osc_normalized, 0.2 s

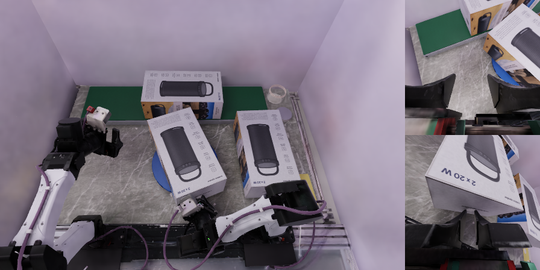R 109 -58 87, 93 23 -27, 35 -79 50, 23. L 295 262 201, 78 -31 -54, -37 -93 0, 85. Camera -184 -18 956, 55 -6 -83, -4 -100 5

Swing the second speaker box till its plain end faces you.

[-0.001, 0.001, -0.004, -0.004, 0.005, 0.006, 0.15, 0.000, 0.000, 0.000, 0.000, 0.000, 0.000, -1.00]
